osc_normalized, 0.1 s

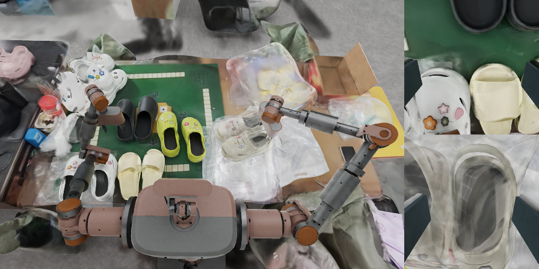R 457 -358 907, 16 -11 -98, -93 -35 -11, 63. L 462 385 872, -2 0 -100, 2 -100 0, 78. Camera -141 -40 1900, 49 -1 -87, 1 -100 2

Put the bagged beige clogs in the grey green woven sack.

[0.111, -0.022, 0.053, 0.118, 0.102, 0.016, -0.88, 0.000, 0.000, 0.000, 0.000, 0.000, 0.000, -1.00]
